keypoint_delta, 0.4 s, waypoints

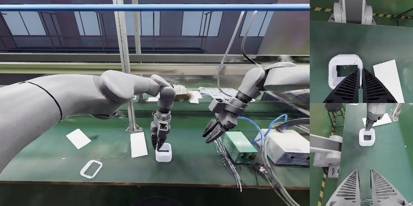R 260 466 454, -41 91 -1, -1 0 100, 33. L 11 573 481, -14 99 -10, -99 -14 2, 7. Base. Camera 627, 0 50 86, 100 0 0

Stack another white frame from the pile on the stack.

R499499500501501496501501505 L502500498507501500493499500 B500500500
